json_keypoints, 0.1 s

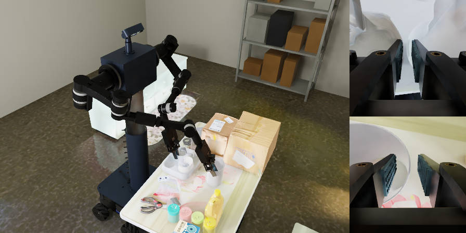R 679 -96 122, 45 14 -88, 29 -96 0, 29. L 370 -29 41, 35 -2 -94, -3 -100 1, 12. Camera 1215 -1298 1400, -46 68 -56, 83 56 0
{"right": {"points": [625.5, -112.7, 227.6, 672.0, -72.7, 121.6, 686.2, -119.2, 121.4]}, "left": {"points": [328.0, -27.1, 153.4, 369.0, -45.4, 40.9, 370.1, -13.6, 40.7]}}

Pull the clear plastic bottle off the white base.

{"right": {"points": [625.5, -112.6, 227.6, 671.2, -70.1, 121.6, 687.0, -121.9, 121.5]}, "left": {"points": [328.0, -27.1, 153.4, 369.0, -41.2, 40.9, 369.9, -18.0, 40.7]}}
